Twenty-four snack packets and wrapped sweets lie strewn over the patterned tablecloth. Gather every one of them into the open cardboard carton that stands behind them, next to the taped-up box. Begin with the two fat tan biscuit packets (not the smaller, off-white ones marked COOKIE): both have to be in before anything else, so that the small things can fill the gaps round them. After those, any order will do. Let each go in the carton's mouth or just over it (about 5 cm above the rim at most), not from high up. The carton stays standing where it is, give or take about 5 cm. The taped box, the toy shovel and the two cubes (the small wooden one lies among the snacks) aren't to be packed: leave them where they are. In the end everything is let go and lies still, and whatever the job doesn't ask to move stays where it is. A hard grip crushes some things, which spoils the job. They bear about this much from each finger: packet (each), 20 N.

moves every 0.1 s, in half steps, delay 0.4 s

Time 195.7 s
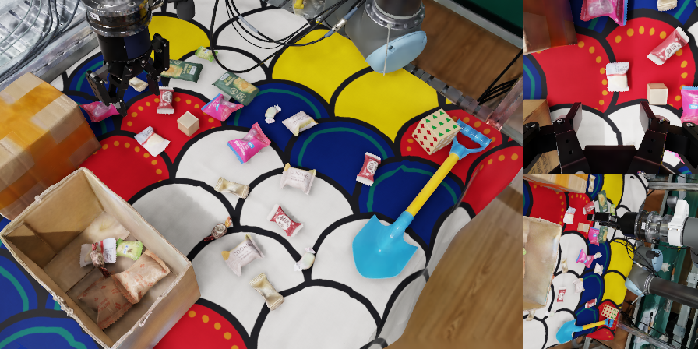C560 R453661372497600491434491425066

R500512500
R500506500
hold
hold
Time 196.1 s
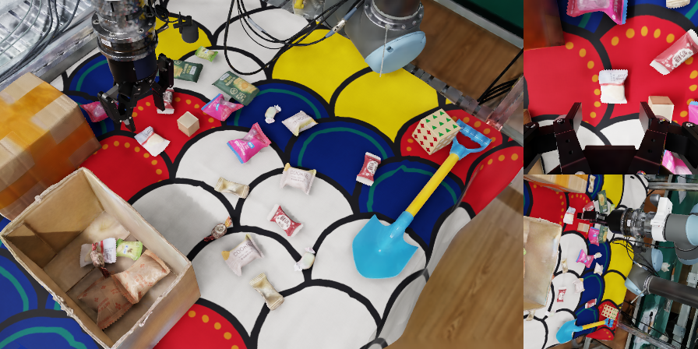C560 R453670373498599490436491423066

hold
hold
hold
R500520500507502500500
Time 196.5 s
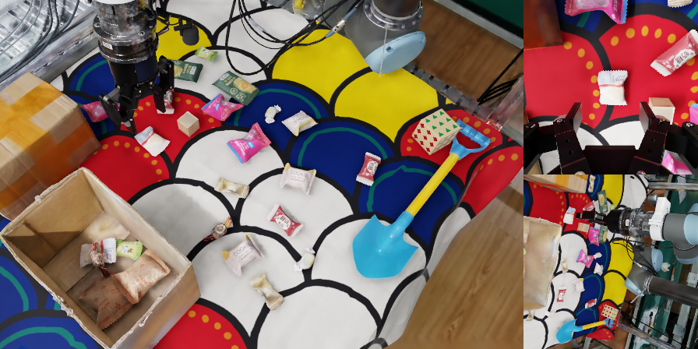C560 R453671373498599490436491423066

R500540500512502499500
R500566503518502497500
R500586503522500496500
R501588502518500497500
R501584502513500498500
R501564502507500500500
R500546500
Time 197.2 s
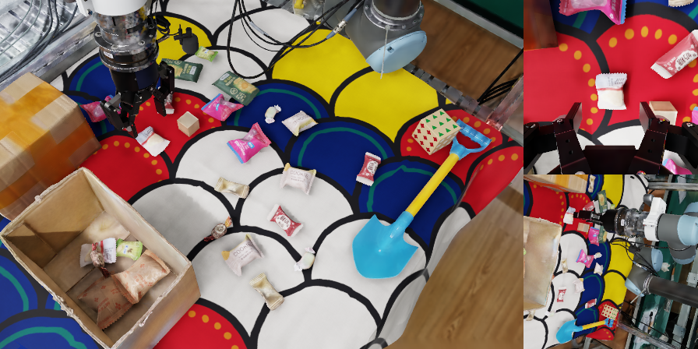C560 R453677373499600496436496423066

R500528500502500499481
R500516500500500500481
R500508500500500500475
R500504500500500500475
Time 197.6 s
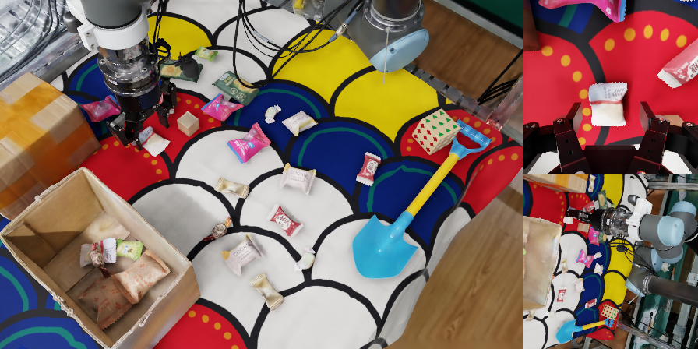C560 R453685374500600500436500423066

R500502500500500500486
R500502500500500500494
R500488500
R500474500
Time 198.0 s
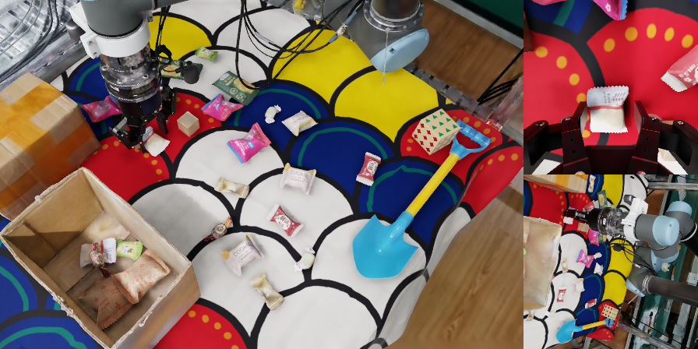C560 R453687374500600500436500423047

R500444497
R499414496
R498386494
R497366492
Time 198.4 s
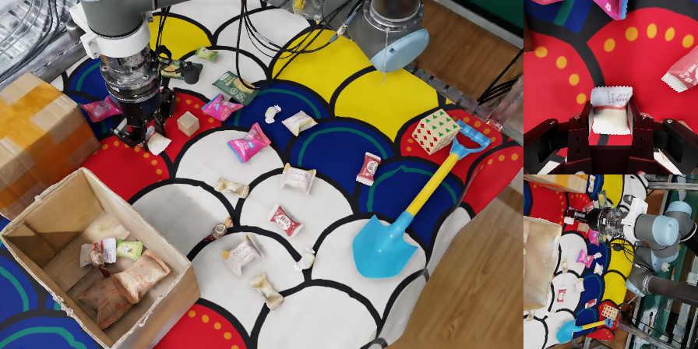C560 R453687374500600500436500423041

R498372494
R498382494
R499414496
R500442497
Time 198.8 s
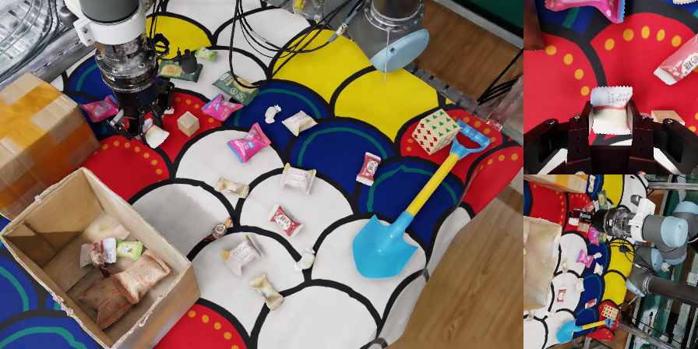C560 R453677373500600500436500423041

R500466497
R500480497
R500490497
R500496497
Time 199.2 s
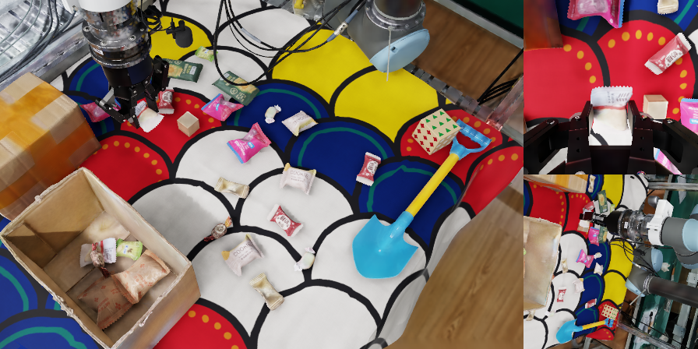C560 R453665373500600500436500423041

hold
R500504500
R500506500
R498506501
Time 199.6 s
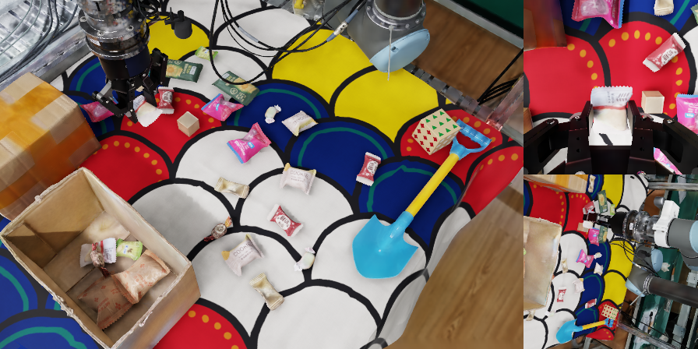C560 R453662372500600500436500423041

R498506501
R501506502
R501504502
hold
hold
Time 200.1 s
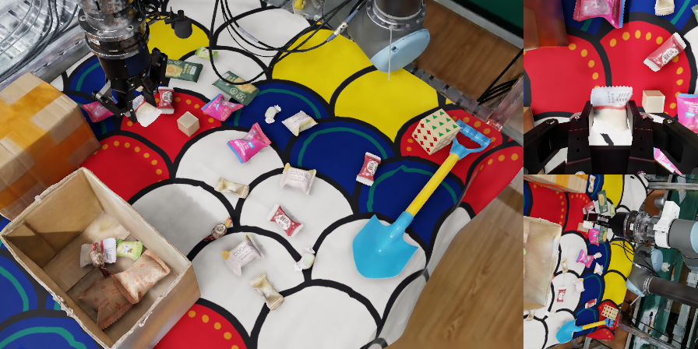C560 R452662372500600500436500423041

hold
hold
R498478494498500501500
R496456488497500502500
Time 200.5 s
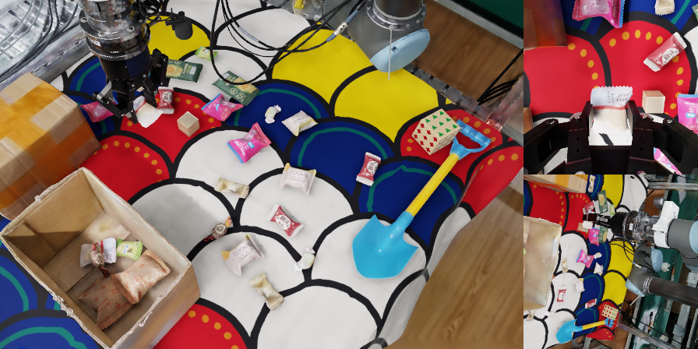C560 R453662372500600500436500423041

R493420470495500504500
R488388454494500505500
R482374419493500508500
R476370389493500508500
R469388359492500506500
R464404336492500506500
R460426321492500506500
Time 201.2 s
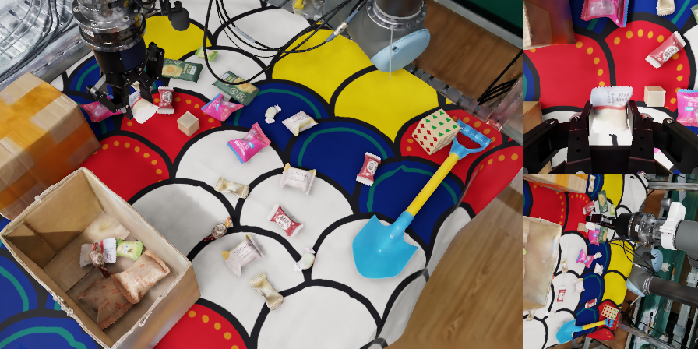C560 R451653369499600498436498423041

R459442309492500506500
R458468305492500506500
R459488302492500506500
R463516324492500506500
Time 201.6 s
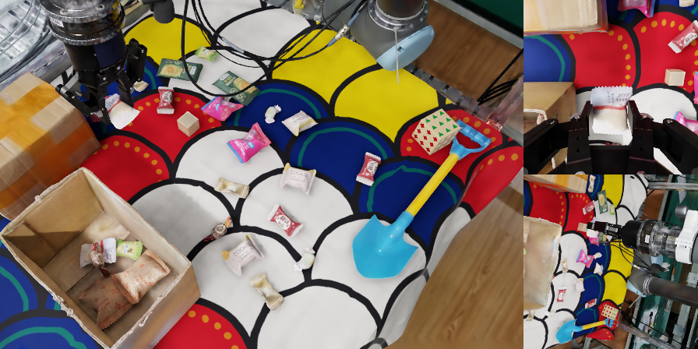C560 R447640352496600495436494423041

R469536346492500506500
R478544385494500505500
R483544416494500505500
R490538445495500504514
